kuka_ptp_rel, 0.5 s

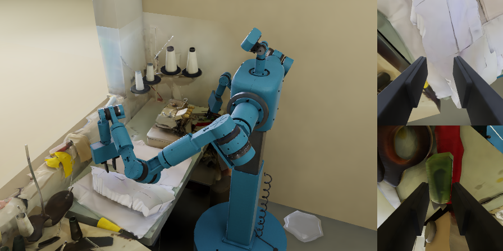R joints 109 -93 91 113 7 -114 -25, 370 -430 50, 30 16 -94, -48 88 0, 25. L joints -142 -73 135 -83 -48 110 -10, 572 386 198, 0 0 -100, -55 -84 1, 30. Camera -259 1452 1332, 31 -76 -56, -93 -38 0

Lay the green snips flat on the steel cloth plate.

R: PTP_REL {A1 3.84, A2 1.04, A3 -4.34, A4 1.33, A5 -0.27, A6 -12.16, A7 1.34}
R: GRIP(0.0)
L: GRIP(30.4)
